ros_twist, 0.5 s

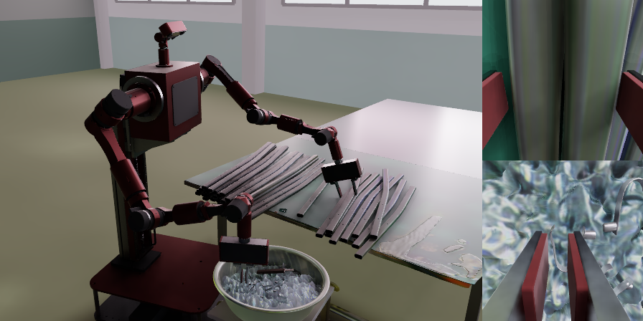R 501 -430 -40, 0 1 -100, 98 21 0, 11. L 751 246 29, 34 -3 -94, 94 -7 34, 63. Camera 944 -1676 868, -32 88 -34, 94 34 0

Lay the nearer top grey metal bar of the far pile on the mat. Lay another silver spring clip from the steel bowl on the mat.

right_twist: {linear: {x: -0.001, y: 0.000, z: -0.020}, angular: {x: 0.00, y: 0.00, z: 0.00}}
right_gripper: {position: 0.009}
left_twist: {linear: {x: -0.032, y: 0.006, z: 0.001}, angular: {x: 0.02, y: 0.12, z: -0.01}}
left_gripper: {position: 0.044}
